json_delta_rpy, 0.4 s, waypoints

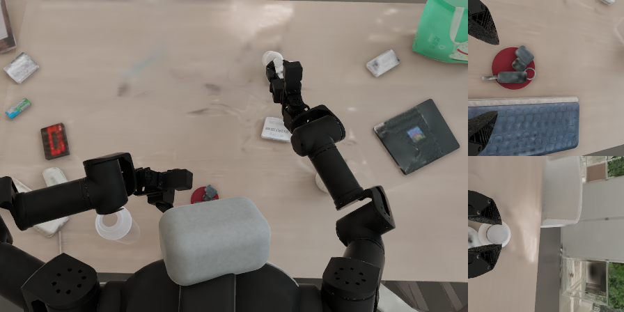R 735 -164 155, 91 12 -39, 13 -99 0, 28. L 307 95 72, 0 -50 -87, -100 0 0, 92. Camera 11 -37 1274, 34 0 -94, 2 -100 0

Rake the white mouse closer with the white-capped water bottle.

{"right": {"position": {"x": -7.2, "y": -10.4, "z": 0.4}, "rotation": {"roll": 0.1, "pitch": 0.7, "yaw": -0.5}, "grip": 0.00}, "left": {"position": {"x": 0.2, "y": 0.1, "z": 0.0}, "rotation": {"roll": 0.0, "pitch": -0.1, "yaw": 0.0}}}
